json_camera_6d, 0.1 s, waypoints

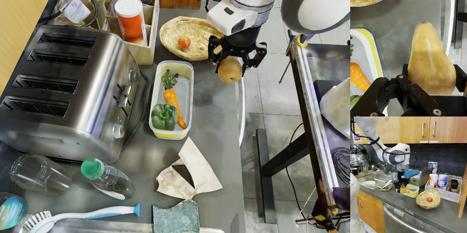R 149 -125 619, -1 53 85, 98 17 -10, 63. Camera 607, 0 -46 -89
{"arm": {"position": [0.149, -0.125, 0.619], "rotation": [0.198, -0.830, 0.521, 0.980, 0.172, -0.097], "gripper": 0.063}}

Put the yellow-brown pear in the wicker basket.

{"arm": {"position": [0.155, -0.132, 0.616], "rotation": [0.222, -0.836, 0.502, 0.975, 0.193, -0.110], "gripper": 0.022}}
